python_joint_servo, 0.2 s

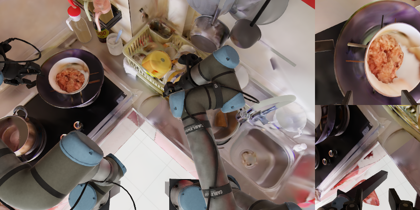R joints -74 -80 -99 -89 121 6, 413 -114 365, -9 49 -87, 15 -85 -50, 40. L joints -41 -96 -85 -100 73 26, 483 456 317, 14 -33 -93, 40 -84 36, 69. Camera 103 -34 1216, 30 -4 -95, 2 -100 4
right.servo_j([-1.296, -1.398, -1.733, -1.549, 2.104, 0.099])
right.gripper.move(0.040)
left.servo_j([-0.716, -1.672, -1.488, -1.739, 1.266, 0.447])
left.gripper.move(0.069)

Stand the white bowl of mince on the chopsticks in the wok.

finish()
